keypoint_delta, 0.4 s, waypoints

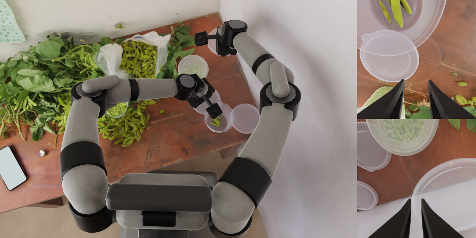R 173 1025 568, 1 100 0, 3 0 100, 13. L 77 1103 409, -2 100 -1, -80 -2 -60, 33. Camera 1186, 1 96 29, 100 -1 0

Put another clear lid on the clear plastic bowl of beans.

R500500500501500513500500486 L499566499500502500508500504
